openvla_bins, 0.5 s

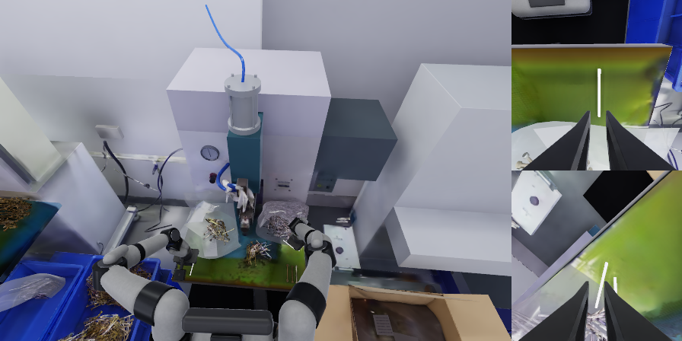R 219 379 1250, 13 61 78, -75 58 -32, 16. L -310 439 1160, 0 69 72, -100 -6 6, 15. Camera 1201, 0 -69 -72

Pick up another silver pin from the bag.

127 131 130 136 119 149 45 128 128 128 128 128 128 45
